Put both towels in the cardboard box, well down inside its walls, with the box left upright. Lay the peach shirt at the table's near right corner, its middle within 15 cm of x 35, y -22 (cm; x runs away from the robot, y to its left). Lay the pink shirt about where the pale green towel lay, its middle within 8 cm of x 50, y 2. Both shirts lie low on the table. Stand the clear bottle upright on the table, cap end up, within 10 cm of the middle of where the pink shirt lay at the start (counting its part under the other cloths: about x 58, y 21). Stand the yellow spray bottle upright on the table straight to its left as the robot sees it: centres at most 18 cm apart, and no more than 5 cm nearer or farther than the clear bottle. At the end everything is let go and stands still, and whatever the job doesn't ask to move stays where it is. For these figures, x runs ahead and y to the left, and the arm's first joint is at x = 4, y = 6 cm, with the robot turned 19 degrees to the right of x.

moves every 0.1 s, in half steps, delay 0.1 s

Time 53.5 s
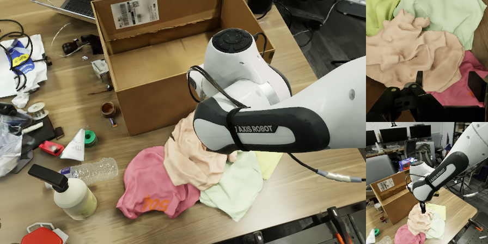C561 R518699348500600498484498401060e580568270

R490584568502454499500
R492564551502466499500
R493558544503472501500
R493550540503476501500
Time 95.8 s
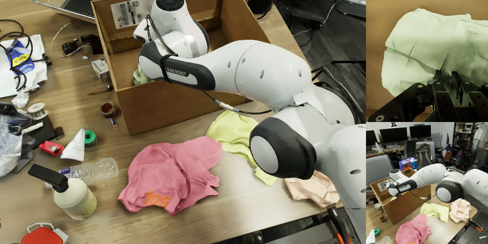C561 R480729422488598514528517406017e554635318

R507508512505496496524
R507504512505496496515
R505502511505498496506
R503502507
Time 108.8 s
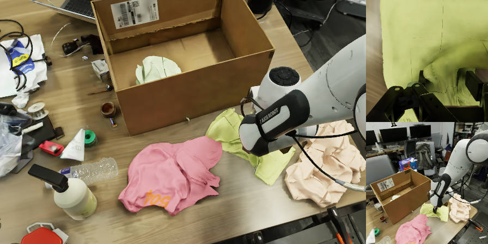C561 R555745365499600498435498424055e579587303

hold
R503510497500500500460
R504518494500500500460
R504518494500500500460
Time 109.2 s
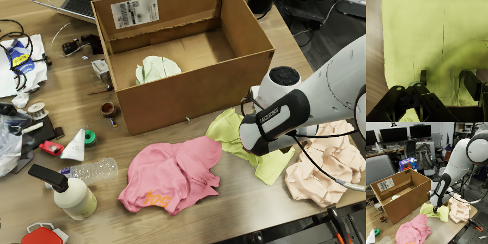C561 R555745365499600498435498424052e579587303

R501520493500500500460
R502502488498500501467
R501482487497498499476
R507436486497500499481
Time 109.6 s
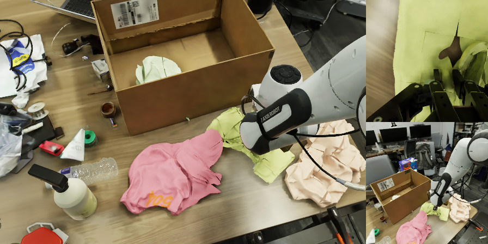C561 R555744365499600499435499424017e580586302

R513392490497500499486
R515356496500500500490
R518332497502500499490
R518324492503500501490
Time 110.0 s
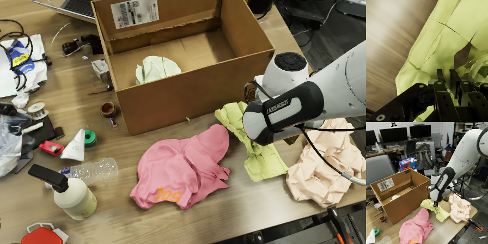C561 R556734365499600497435498424010e582581296

R518326490
R515332489
R514336492
R512338493
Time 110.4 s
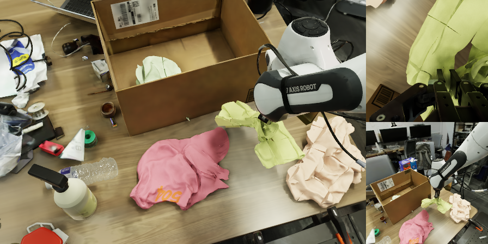C561 R559708365500600498435498424010e587570278

R512340497
R505386502
R501432506
R497476508
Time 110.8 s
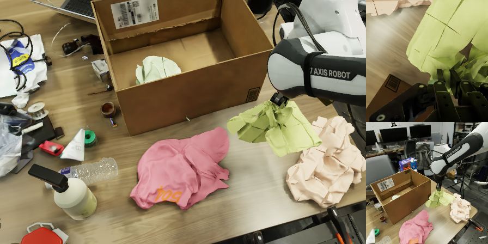C561 R562684364500600499435499424010e590565262

R496500511
R494508511
R495508513
R495506513
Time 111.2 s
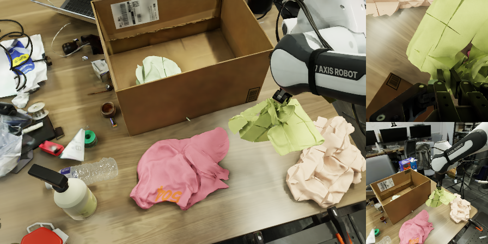C561 R562681363500600499435499424010e591564259

R496504515
R496502515
R497500512
R497500508
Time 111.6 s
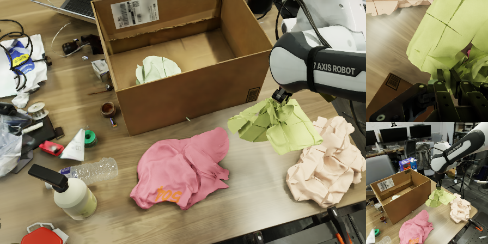C561 R561682364499600498435498424010e591565261

R499500503
R498500501
R500500500
hold
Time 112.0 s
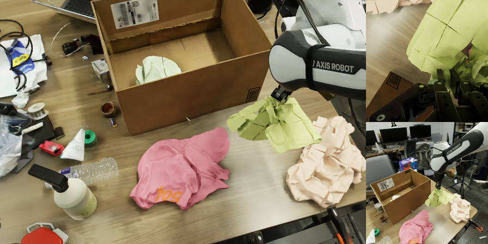C561 R561682365499600498435498424010e590565262

hold
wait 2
R498468501502490499490
R498436505504482498490
R495390513506470499490
